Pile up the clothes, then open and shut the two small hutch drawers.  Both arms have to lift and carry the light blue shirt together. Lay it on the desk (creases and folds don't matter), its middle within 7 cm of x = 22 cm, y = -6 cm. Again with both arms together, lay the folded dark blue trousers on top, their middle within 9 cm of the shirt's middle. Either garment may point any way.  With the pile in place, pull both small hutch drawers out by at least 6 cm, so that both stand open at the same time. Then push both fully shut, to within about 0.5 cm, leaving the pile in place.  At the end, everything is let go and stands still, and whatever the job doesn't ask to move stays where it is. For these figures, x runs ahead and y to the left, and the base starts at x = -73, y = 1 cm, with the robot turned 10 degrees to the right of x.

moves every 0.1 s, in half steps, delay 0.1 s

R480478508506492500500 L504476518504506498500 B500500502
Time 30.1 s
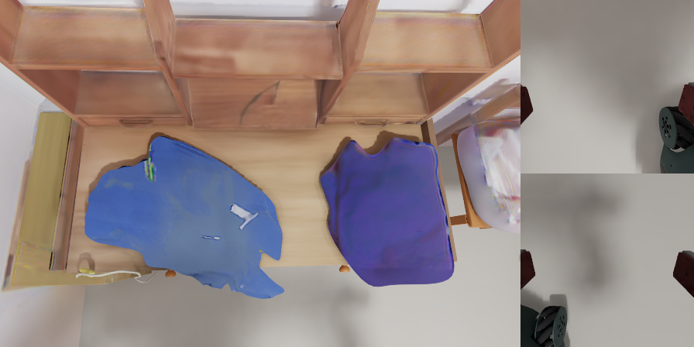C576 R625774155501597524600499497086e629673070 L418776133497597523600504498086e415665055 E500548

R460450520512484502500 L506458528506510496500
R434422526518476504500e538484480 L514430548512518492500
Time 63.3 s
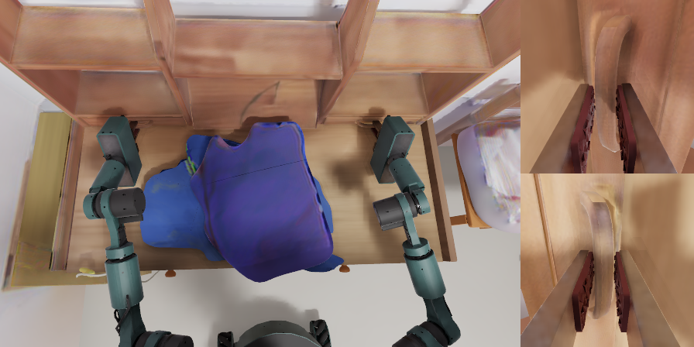C576 R583689332499557582502582443011e597673204 L421687330499557582499418557012e445665202 E500548

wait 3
R499502488 L501500488
R500502476 L500500476
R502502460 L500504460
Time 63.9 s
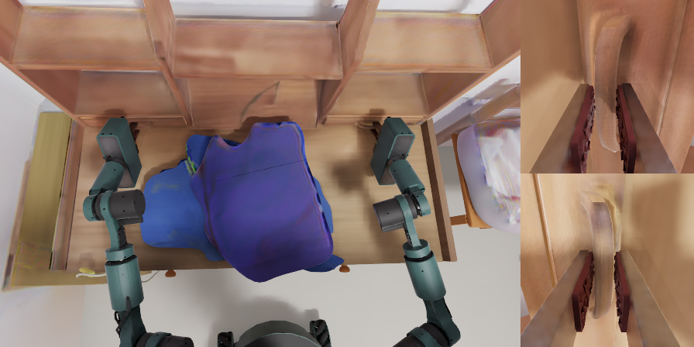C576 R583689329498556583502583444011e597674201 L421687327499557582500418557012e445666200 E500548

R501500448 L502504446
R502500444 L502504442
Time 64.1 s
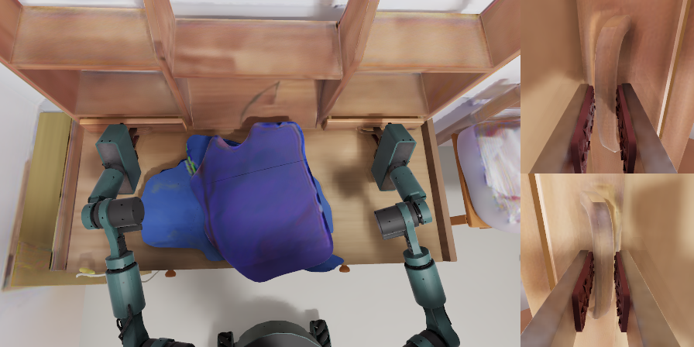C576 R583689324498557582502582443011e596675197 L421687322499557582500418557012e447668197 E500548

R502500442 L502506442
R501504454 L503506454
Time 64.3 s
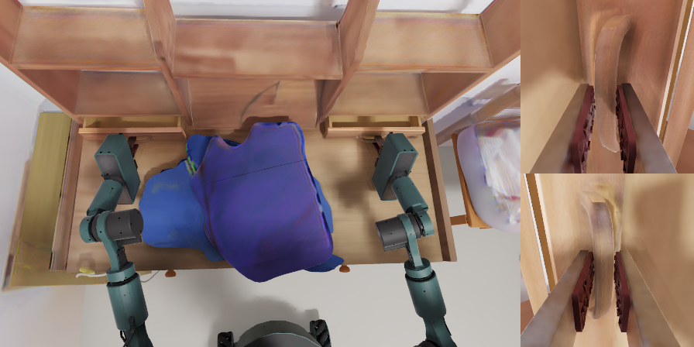C576 R583689318498557582502582443011e596676192 L421687316499557582500418557012e449669192 E500548

R499504468 L503506468
R502500484 L502504484
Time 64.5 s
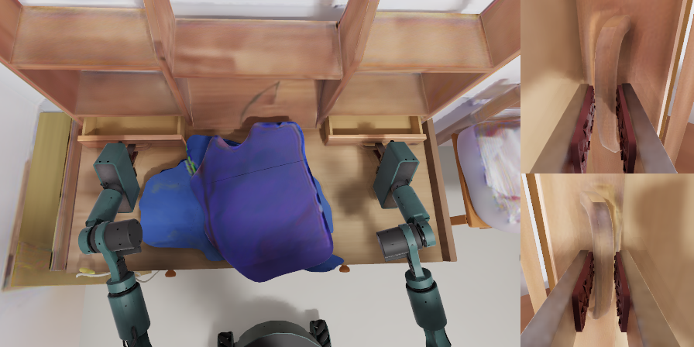C576 R583689314499557582502582443011e596676188 L421687313499557582500418557012e450670189 E500548

L500502496
hold
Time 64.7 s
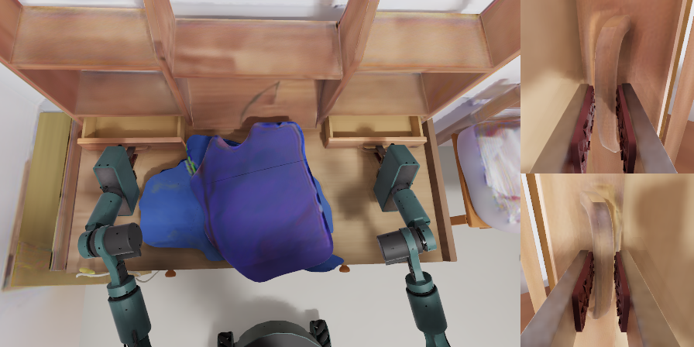C576 R583689314498557582502582443011e596676187 L421687312499557582500418557012e450670189 E500548

hold
R500500518 L500502516
R500500534 L501502532
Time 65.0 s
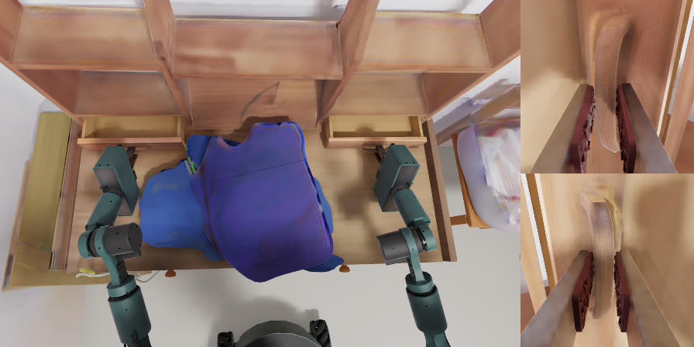C576 R583689315499557582502582443011e596676189 L421687313499557582500418557012e450670190 E500548

R500500554 L500502554
R499500568 L501502568
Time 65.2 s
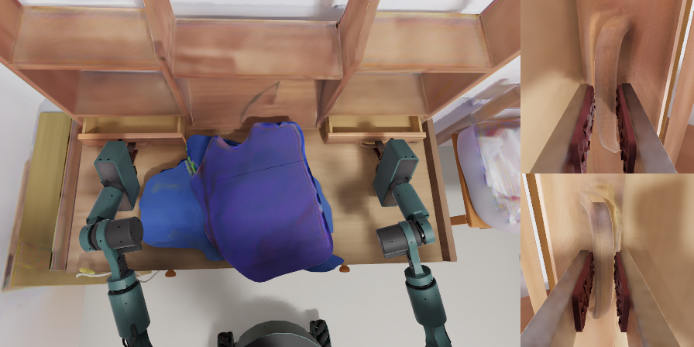C576 R583689320499557582502582443011e596675194 L421687319498557582500418557012e448668194 E500548

R500500560 L500500560
R501500548 L499498548
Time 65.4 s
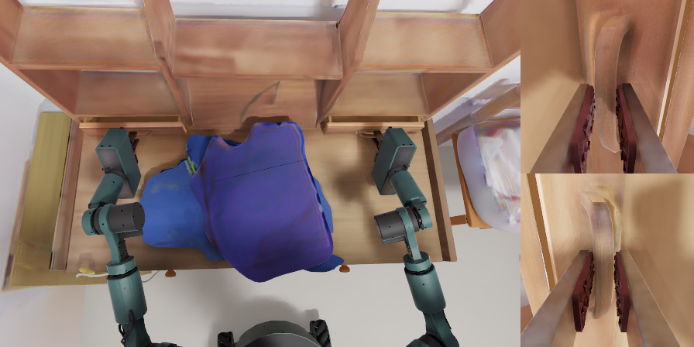C576 R583689327499557582502582443011e596674200 L421687325498557582500418557012e446667199 E500548

R499500530 L499496530
R500500516 L500496518
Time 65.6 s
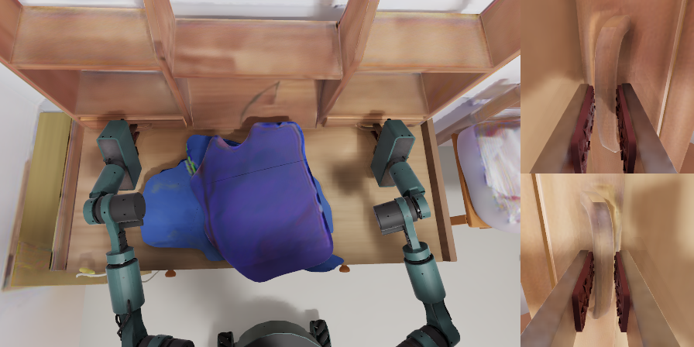C576 R583688331499557582502582443011e597673203 L421687329499557582500418557012e445665201 E500548

R501500506500500500514 L501498508500500500514
R500500502500500500511 L500500502500500500511
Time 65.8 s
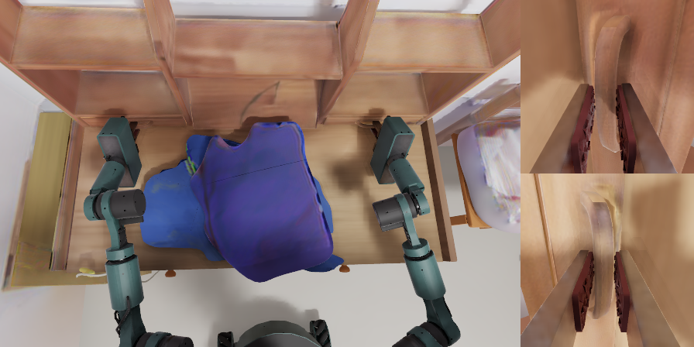C576 R583688331499557582502582443017e597673204 L421687330499557582499418557018e445665202 E500548

L502502500500500500505
hold
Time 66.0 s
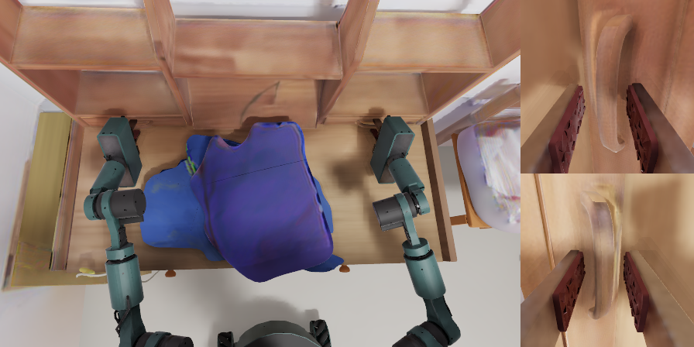C576 R583689332499557582502582443022e597673204 L421687330499557582499418557023e445665202 E500548

hold
hold
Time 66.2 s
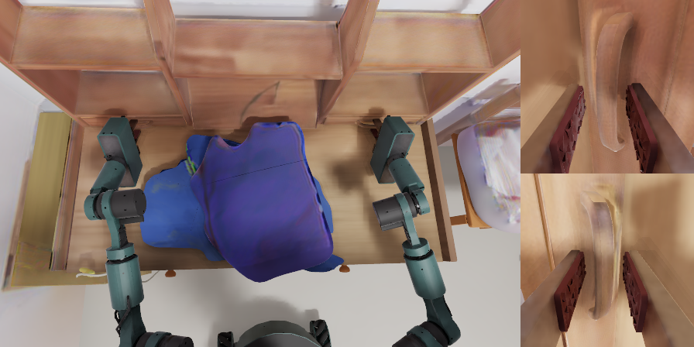C576 R583689332499557582502582443022e597673204 L421687330499557582499418557023e445665202 E500548

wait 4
R501494490 L501494492
R502488482 L500488482
R500476460 L500476462
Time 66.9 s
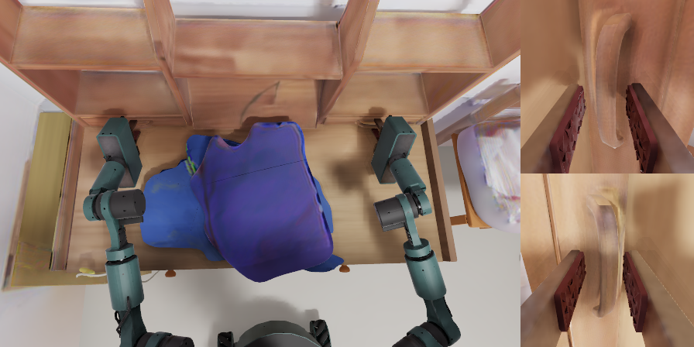C576 R584687330499556583501583444022e597673203 L421686328499557582499418557023e446665201 E500548

R500464442 L502464444
R500452426 L504452426
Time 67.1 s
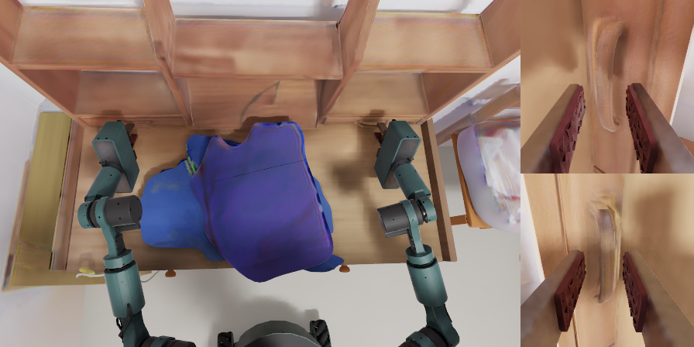C576 R584683324499556583501583444022e596674199 L421681322499557582499418557023e448666198 E500548

R501444414 L505446414
R501458432 L503460432
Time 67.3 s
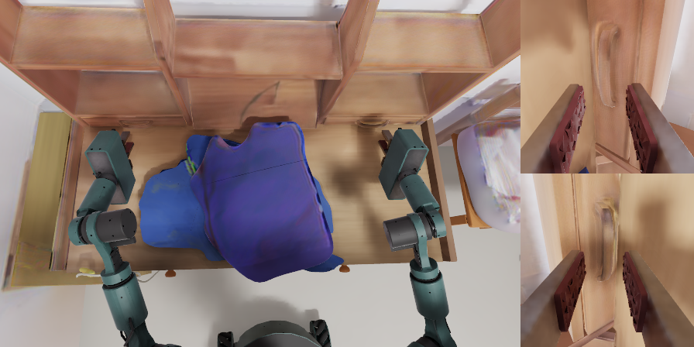C576 R584677315499556583501583444022e594675194 L421675313499557582499418557023e451667195 E500548

R501474456 L503476456
R500486478 L502486480
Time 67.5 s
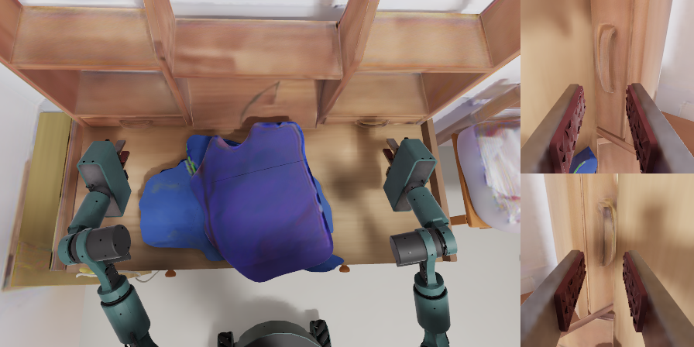C576 R585673310499556583501583444022e593675191 L421672308499557582499418557023e453667193 E500548

R501498494 L503498494
L500502500
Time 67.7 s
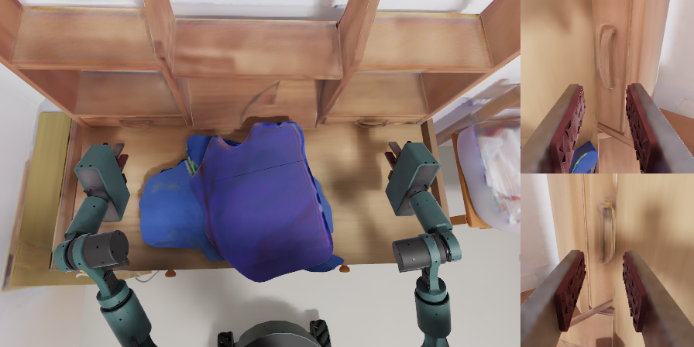C576 R584673309499556583501583444022e592675190 L421671307499557582499418557023e454667192 E500548

hold
hold
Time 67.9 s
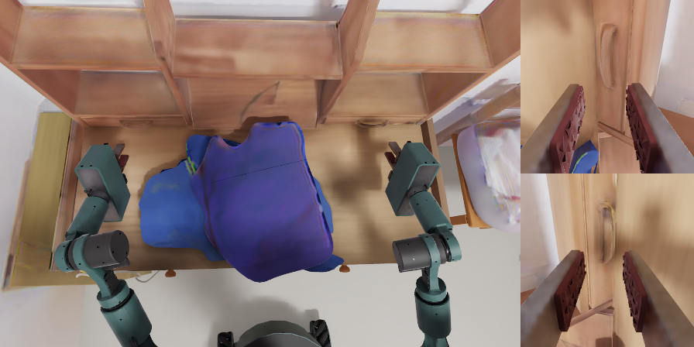C576 R584673309499556583501583444022e592675190 L421671307499557582499418557023e454667192 E500548

hold
hold
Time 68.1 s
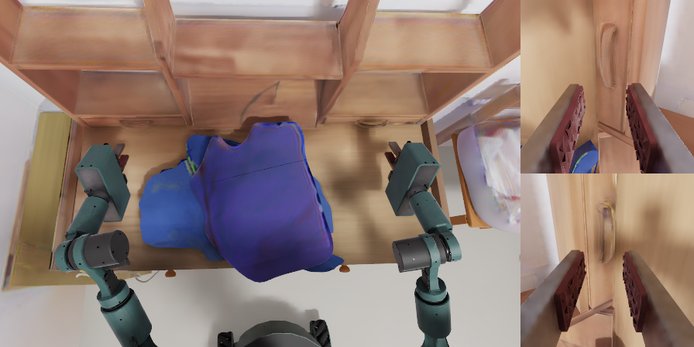C576 R584673309499556583501583444022e592675190 L421671307499557582499418557023e454667192 E500548

hold
hold
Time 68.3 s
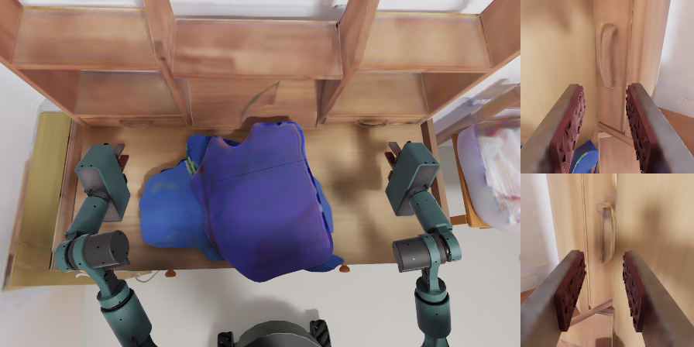C576 R584673309499556583501583444022e592675190 L421671307499557582499418557023e454667192 E500548

hold
hold
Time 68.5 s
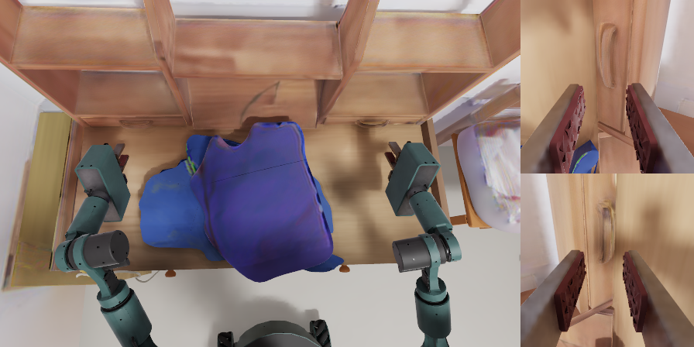C576 R584673309499556583501583444022e592675190 L421671307499557582499418557023e454667192 E500548

hold
hold
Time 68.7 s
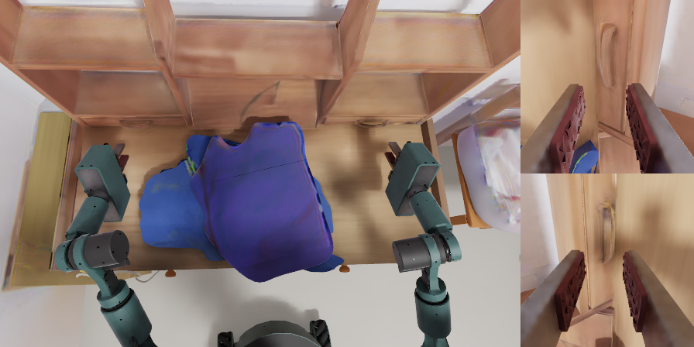C576 R584673309499556583501583444022e592675190 L421671307499557582499418557023e454667192 E500548

hold
hold
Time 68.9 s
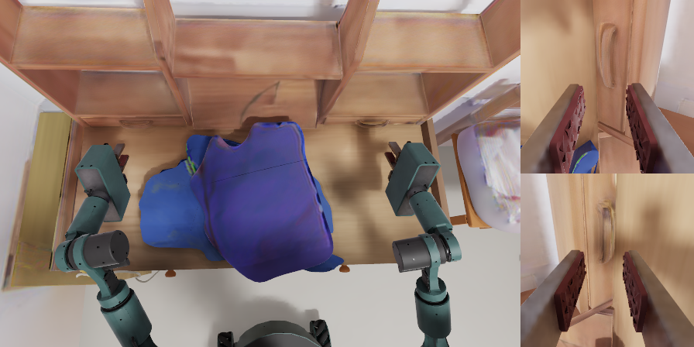C576 R584673309499556583501583444022e592675190 L421671307499557582499418557023e454667192 E500548

done
